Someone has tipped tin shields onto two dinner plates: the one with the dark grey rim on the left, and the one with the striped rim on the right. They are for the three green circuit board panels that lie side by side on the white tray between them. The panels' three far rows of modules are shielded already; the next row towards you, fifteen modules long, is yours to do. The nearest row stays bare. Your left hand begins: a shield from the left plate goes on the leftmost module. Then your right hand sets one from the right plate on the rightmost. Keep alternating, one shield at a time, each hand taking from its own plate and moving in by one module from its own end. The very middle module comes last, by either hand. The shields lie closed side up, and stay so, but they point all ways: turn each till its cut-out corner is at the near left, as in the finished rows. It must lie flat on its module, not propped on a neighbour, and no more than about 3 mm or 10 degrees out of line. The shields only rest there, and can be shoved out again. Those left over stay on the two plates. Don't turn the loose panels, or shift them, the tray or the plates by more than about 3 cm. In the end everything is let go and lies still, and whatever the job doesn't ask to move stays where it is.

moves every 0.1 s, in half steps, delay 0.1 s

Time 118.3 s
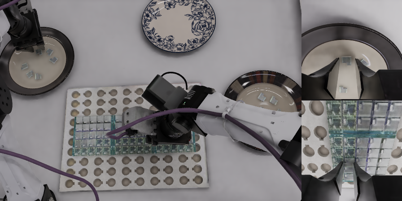C568 R504706302465594497498503600018 L404708376491592537598501522028

L496516496
L498512498
L500504500
hold
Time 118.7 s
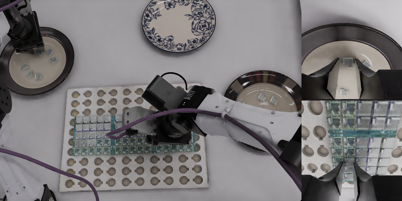C568 R504707302466594497498502600018 L404709375491593536598500522028

hold
R498500500502498500514 L500500500500500500495
R500500500502498500506 L500498500500500500495
L500498500500500500492
R500500500500498500495 L498498500500500500492
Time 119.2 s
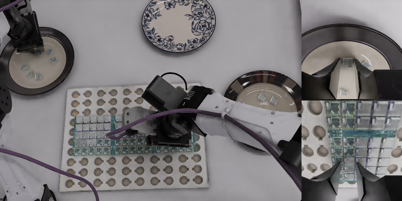C568 R504707302466594498498502600025 L404709375492593537598500522023

L498498498500500500492
L498500498498500502492
L498500498498498502492
L498500498498498502495
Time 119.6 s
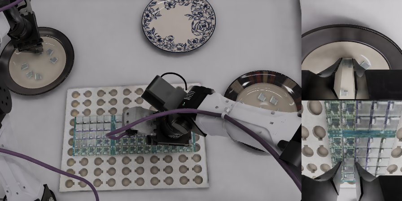C568 R504707302466594498498502600024 L404709376492593537598500522016

L498498498498500500495
L500500498500500500506
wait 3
R496484502502500504500 L498480502504500502500
R492470504504500506500 L498462506508500502500
R492456506508500510500 L498438508512500503500
R490444508511500513500 L499416512518500505500
R503432516511504513500 L508390500522498505500
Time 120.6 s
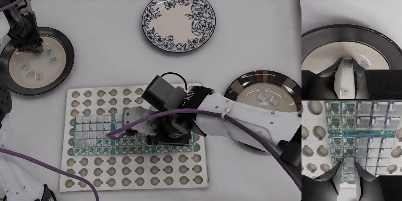C568 R504706302466594498498501600024 L404709376492593537598500522016

R519428521513506513500 L519368485526496505500
R552438529508512508500 L542364458524496505500
R582452536504516502500 L559374439522494503500
R612466546500524496504 L582404414516492501500
